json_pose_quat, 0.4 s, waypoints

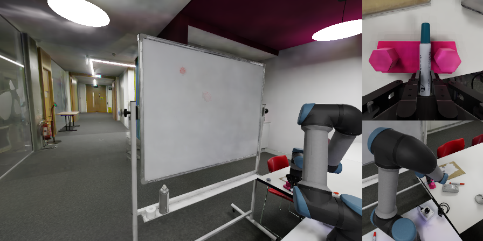R 354 -364 44, 0 0 -100, -97 25 0, 14. Camera -96 881 654, 86 -49 -13, -49 -87 3
{"arm": {"position": [0.354, -0.364, 0.044], "rotation": [0.001, -0.612, 0.791, -0.001], "gripper": 0.014}}

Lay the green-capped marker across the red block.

{"arm": {"position": [0.352, -0.363, 0.046], "rotation": [0.002, -0.611, 0.791, 0.000], "gripper": 0.026}}
